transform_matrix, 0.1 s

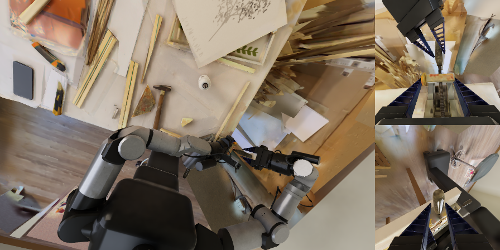R 232 -379 33, -44 44 -78, -87 0 49, 37. L 237 -296 34, -3 -77 -63, -100 4 0, 78. Camera 571 96 769, -38 -17 -91, 39 -92 1
right matrix: -0.220 -0.870 -0.442 0.232 -0.896 0.001 0.444 -0.379 -0.386 0.494 -0.780 0.033; gripper: 0.037
left matrix: -0.024 -0.999 -0.030 0.237 -0.634 0.038 -0.773 -0.296 0.773 0.000 -0.634 0.034; gripper: 0.078

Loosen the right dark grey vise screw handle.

right matrix: -0.228 -0.868 -0.442 0.230 -0.899 0.013 0.437 -0.383 -0.374 0.497 -0.783 0.033
left matrix: -0.024 -0.999 -0.031 0.237 -0.633 0.040 -0.774 -0.296 0.774 0.001 -0.633 0.034; gripper: 0.050
